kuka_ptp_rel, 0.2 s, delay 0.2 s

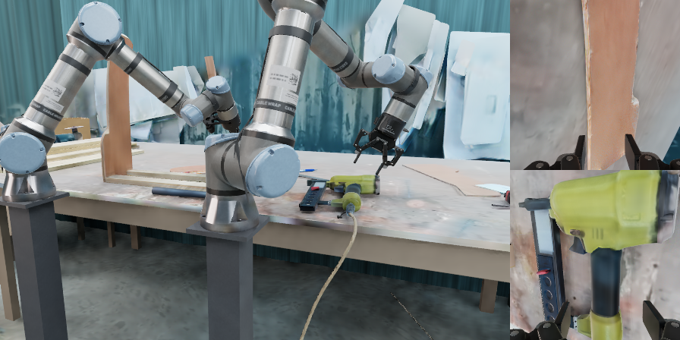R joints -123 -106 -104 -81 106 -43, 350 -655 111, -13 42 -90, 8 -90 -43, 71. L joints -130 -123 -97 -16 117 -146, 567 -135 138, 68 3 -73, 67 40 63, 41. Camera -825 -745 328, 91 35 -20, 36 -93 0

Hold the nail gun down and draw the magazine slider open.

R: GRIP(71.7)
L: PTP_REL {A1 0.05, A2 -0.02, A3 -0.11, A4 0.25, A5 0.02, A6 0.18}
L: GRIP(40.3)
